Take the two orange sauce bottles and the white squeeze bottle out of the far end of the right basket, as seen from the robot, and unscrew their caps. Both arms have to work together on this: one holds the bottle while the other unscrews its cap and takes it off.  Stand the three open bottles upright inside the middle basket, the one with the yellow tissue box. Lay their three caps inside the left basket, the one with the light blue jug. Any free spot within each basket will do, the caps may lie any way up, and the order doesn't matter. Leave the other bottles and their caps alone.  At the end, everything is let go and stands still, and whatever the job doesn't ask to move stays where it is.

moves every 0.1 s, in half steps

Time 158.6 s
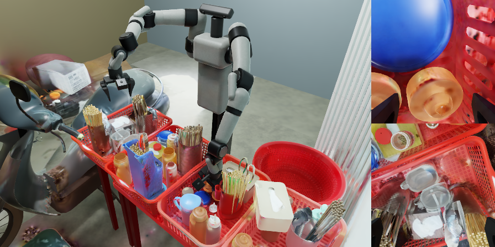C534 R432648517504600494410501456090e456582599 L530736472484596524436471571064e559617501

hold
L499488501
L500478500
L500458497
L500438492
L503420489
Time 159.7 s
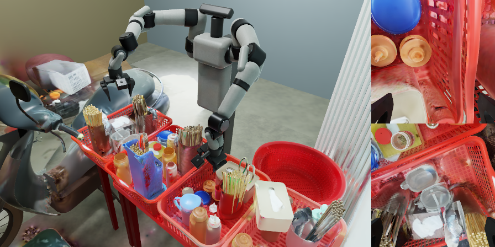C534 R432648517504600494410501456090e456582599 L529702472486597521436475572081e568593504

L503404495486498491514
L503418495488498492500
L500444492492498494500e522476510
L499460487495498494500e515492502
L502484490
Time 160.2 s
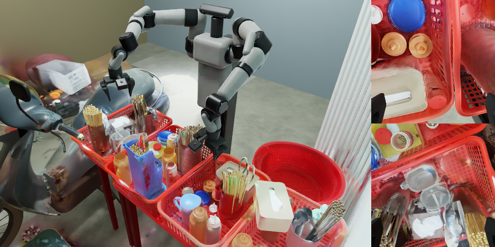C534 R432648517504600494410501456090e456582599 L527686470489599513434483573088e572584507

L513500499
L508502500
L507502499
L507502499
L508502500
L507500499
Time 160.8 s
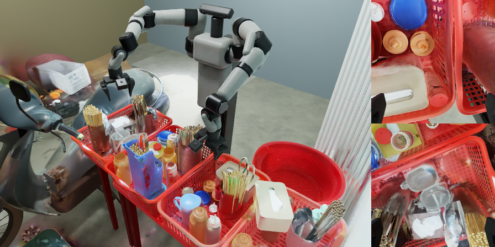C534 R432648517504600494410501456090e456582599 L528686470491599513434484573088e572584507

L504500499
hold
hold
hold
hold
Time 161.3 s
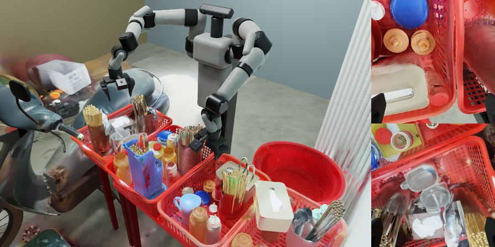C534 R432648517504600494410501456090e456582599 L528686470491599513434485573088e572584507

hold
hold
hold
hold
hold
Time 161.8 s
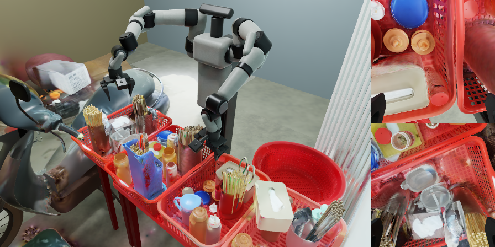C534 R432648517504600494410501456090e456582599 L528686470491599513434485573088e572584507

hold
hold
hold
hold
hold
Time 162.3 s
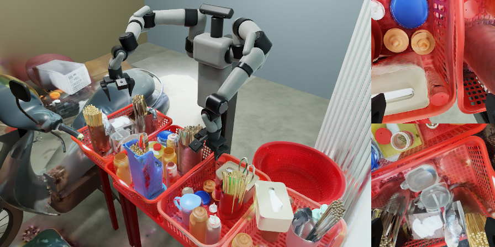C534 R432648517504600494410501456090e456582599 L528686470491599513434485573088e572584507

done
